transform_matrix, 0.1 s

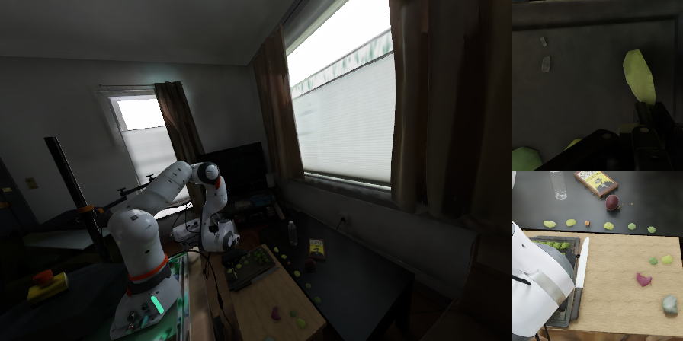R 306 189 94, -7 -2 -100, -99 8 6, 4. Camera 255 -620 885, 37 90 -22, 89 -41 -18
matrix: -0.077 -0.995 -0.066 0.306 -0.997 0.078 -0.016 0.189 0.021 0.065 -0.998 0.094; gripper: 0.004

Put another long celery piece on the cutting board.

matrix: -0.023 -0.997 -0.076 0.293 -1.000 0.024 -0.005 0.195 0.007 0.076 -0.997 0.060; gripper: 0.000
